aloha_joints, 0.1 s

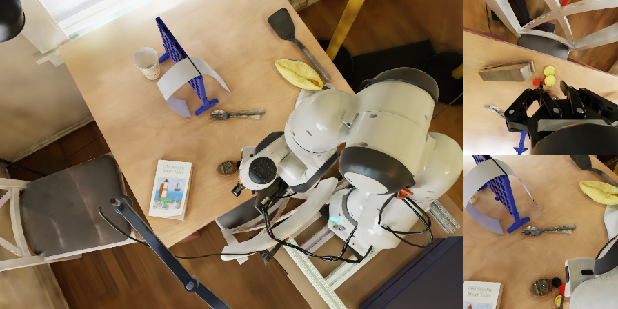R joints 22 14 4 -158 -71 176 87, 287 220 51, 13 2 -99, -17 99 0, 49. Camera 161 366 1236, 19 -13 -97, -60 -80 -1
[0.379, 0.237, 0.063, -2.757, -1.248, 3.072, 1.524, 0.55]

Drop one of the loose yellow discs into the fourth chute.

[0.372, 0.230, 0.067, -2.767, -1.237, 3.074, 1.514, 0.54]
